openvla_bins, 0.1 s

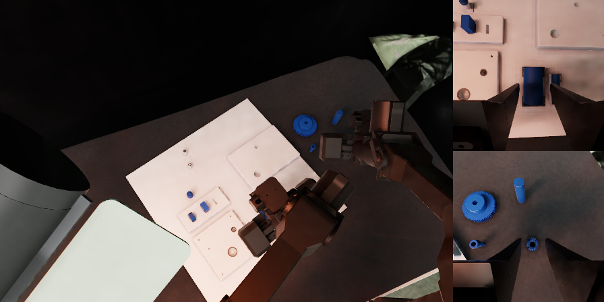R 305 -14 806, 3 -12 99, 100 4 -2, 32. L 100 135 728, -18 5 98, 80 -57 18, 42. Camera 778, -1 -42 -91

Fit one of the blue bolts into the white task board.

128 128 128 128 128 128 94 122 125 128 128 128 128 126
